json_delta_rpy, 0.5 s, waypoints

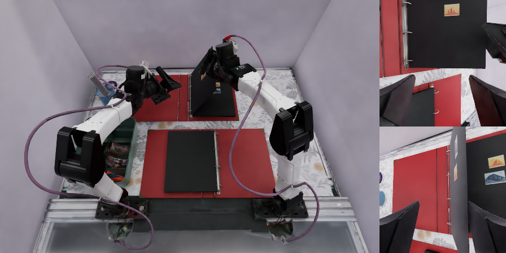R 528 -45 222, 82 26 -52, -1 -88 -47, 65. L 437 109 211, 71 -55 -44, 1 -63 78, 80. Camera -128 21 852, 52 2 -86, 0 -100 -2

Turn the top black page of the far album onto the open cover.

{"right": {"position": {"x": -2.4, "y": 0.5, "z": 1.7}, "rotation": {"roll": 0.1, "pitch": 0.2, "yaw": 0.7}}, "left": {"position": {"x": 6.1, "y": 6.9, "z": 12.9}, "rotation": {"roll": -0.1, "pitch": -2.2, "yaw": 3.1}, "grip": 0.87}}
